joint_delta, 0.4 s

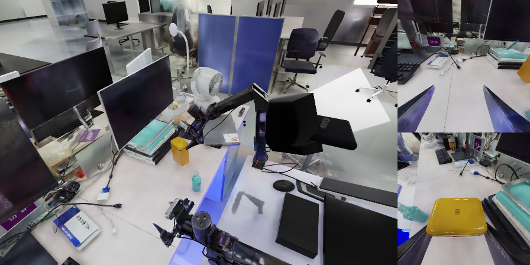R joints 15 97 64 -11 -45 -35, 376 -82 145, 29 81 -51, 94 -35 -1, 83. L joints -2 4 -4 3 2 -3, 244 287 140, 99 -7 -13, -6 -99 8, 88. Camera -49 594 825, 35 -71 -61, -90 -44 0

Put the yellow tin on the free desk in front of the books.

R632696742367413382459
